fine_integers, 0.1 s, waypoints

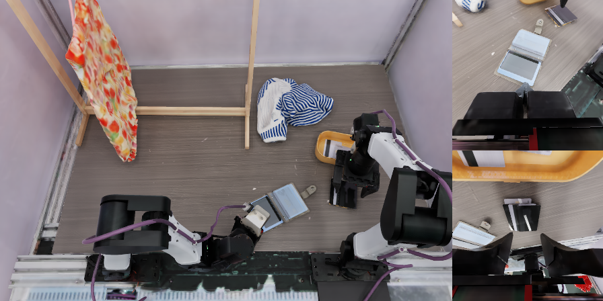R 209 -335 53, 4 -7 -100, -24 -97 6, 65. L 111 -68 19, 66 -63 -42, -67 -74 5, 0. Camera -172 0 960, 50 2 -87, 0 -100 -3
20898,-33496,5325,30487,-3762,736,6542,11087,-6763,1923,21941,-8098,13746,0

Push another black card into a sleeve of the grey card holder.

19791,-33107,4414,31215,-4013,177,6602,10831,-5927,685,22362,-8729,13501,0
